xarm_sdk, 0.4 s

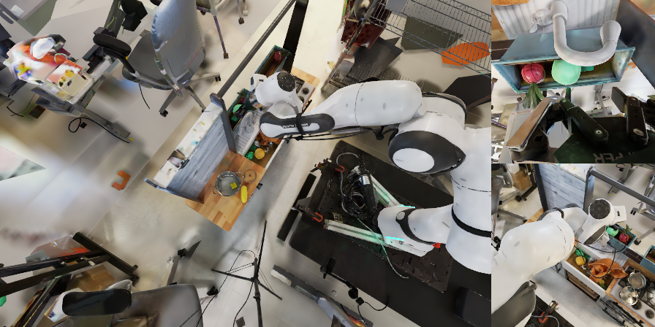R 845 -84 356, 52 5 -85, 3 100 8, 66. Camera 558 315 1152, 14 -22 -96, -85 -53 0
arm.set_servo_cartesian([845.3, -83.8, 355.9, 174.4, 31.0, 175.2])
arm.set_gripper_position(628)

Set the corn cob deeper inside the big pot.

arm.set_servo_cartesian([772.6, -49.7, 358.1, 174.7, 31.8, 168.7])
arm.set_gripper_position(626)
